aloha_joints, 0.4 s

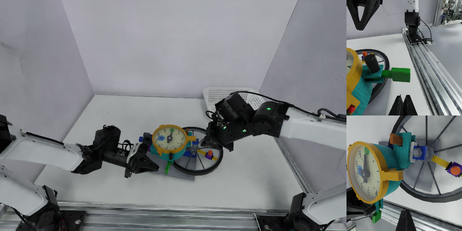R joints 53 79 66 -42 -5 62, 208 -104 200, 28 51 -81, -6 -84 -54, 0. L joints -47 82 24 36 49 21, 137 68 149, -14 -96 -25, -98 17 -7, 0. Camera -174 11 666, 75 0 -66, 2 -100 2
[-0.819, 1.438, 0.426, 0.629, 0.860, 0.372, 0.00, 0.920, 1.373, 1.154, -0.736, -0.080, 1.090, 0.00]

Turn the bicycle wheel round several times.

[-0.819, 1.438, 0.426, 0.629, 0.860, 0.372, 0.00, 0.951, 1.300, 0.792, -0.362, -0.041, 1.417, 0.00]
